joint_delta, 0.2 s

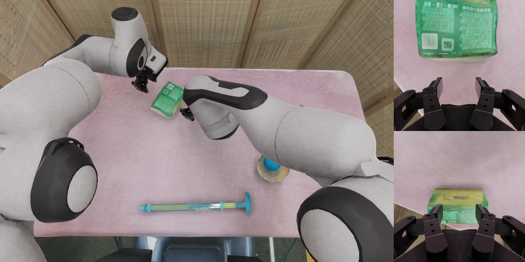R joints -13 39 39 -113 57 170 30, 634 42 90, 30 61 -73, -89 45 0, 50. L joints 1 42 -7 -85 6 125 64, 713 199 98, -1 0 -100, -90 44 1, 50. Camera 240 -21 856, 35 2 -94, 7 -100 0

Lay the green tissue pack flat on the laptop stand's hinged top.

R492551512520508524460500 L499528502501503529503499
